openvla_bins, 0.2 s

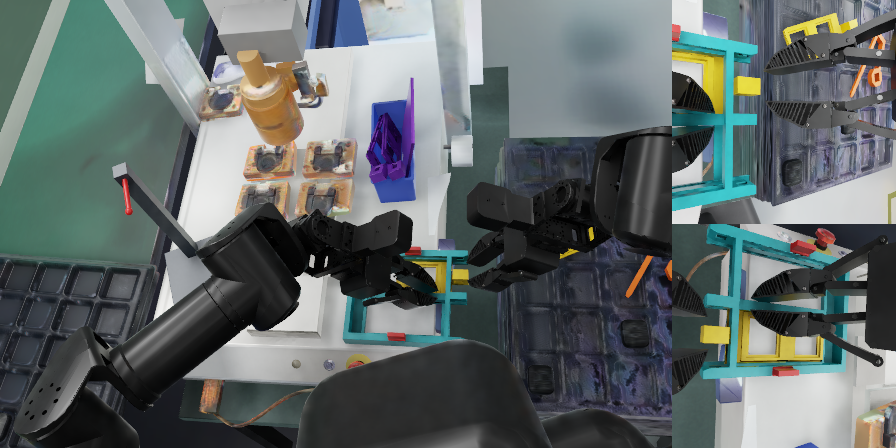R 209 69 977, -40 40 82, 7 -88 47, 27. L 133 103 992, 76 37 53, -12 89 -45, 11. Camera 967, -18 -47 -86

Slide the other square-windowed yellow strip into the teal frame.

164 108 127 128 122 114 73 128 128 128 128 128 128 0
